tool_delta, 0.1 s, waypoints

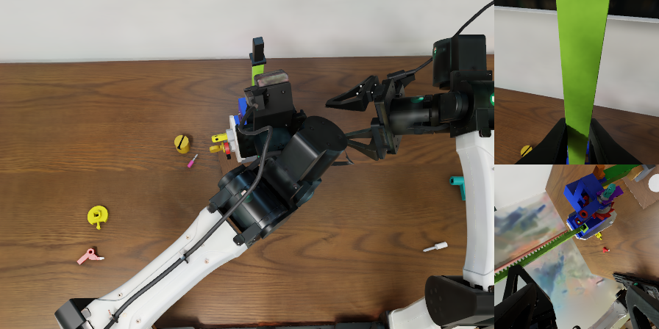R 155 559 305, -81 54 22, 39 78 -49, 69. L 19 522 328, -22 24 94, 97 -2 24, 16. Camera 932, 0 93 38, 100 0 0

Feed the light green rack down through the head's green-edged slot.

R500500500500499499501 L499500501501500502484
